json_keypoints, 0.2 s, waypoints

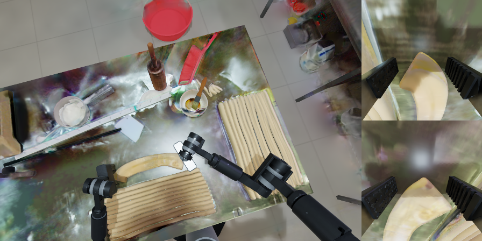R 481 -35 18, -1 0 -100, -96 -27 1, 70. L 477 347 19, 0 -1 -100, 100 2 0, 69. Camera 478 -13 1051, 19 -5 -98, -28 -96 0
{"right": {"points": [481.3, -34.5, 138.5, 523.9, -22.7, 18.2, 437.3, -47.2, 18.7]}, "left": {"points": [476.8, 347.9, 138.8, 522.1, 348.1, 18.9, 432.6, 346.0, 18.6]}}

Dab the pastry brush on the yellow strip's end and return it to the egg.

{"right": {"points": [482.2, -36.1, 151.4, 524.5, -24.2, 31.1, 438.1, -48.2, 31.8]}, "left": {"points": [477.5, 349.0, 152.0, 523.8, 349.0, 32.4, 433.8, 346.9, 31.5]}}
